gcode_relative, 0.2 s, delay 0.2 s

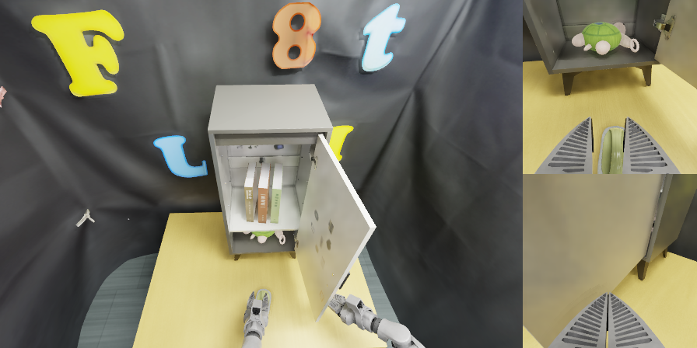R 330 -276 207, 63 59 -50, 68 -73 0, 0. L 359 15 163, 81 -14 -57, -18 -98 -1, 50. Camera -54 39 1400, 70 -5 -71, -6 -100 1

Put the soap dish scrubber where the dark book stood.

T2 G91 G1 X-5.9 Y-3.9 Z-19.2 A0.2 B1.0 C-0.6 S51.7
